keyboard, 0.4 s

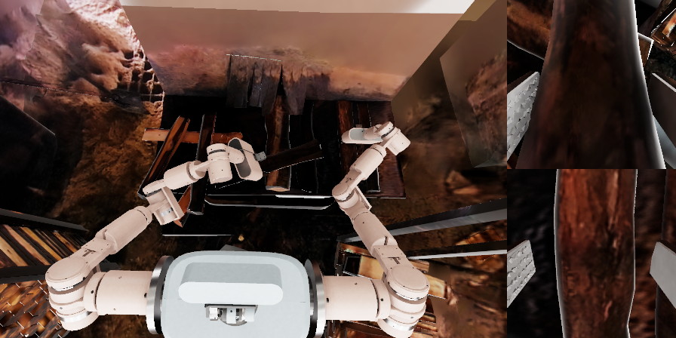R 472 1170 541, 0 95 30, 100 1 -3, 82. L 38 1028 365, 44 88 16, 36 -1 -93, 74. Camera 1238, 1 95 32, 100 -1 0

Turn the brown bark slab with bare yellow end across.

R> d4 f17 s3 L> x41
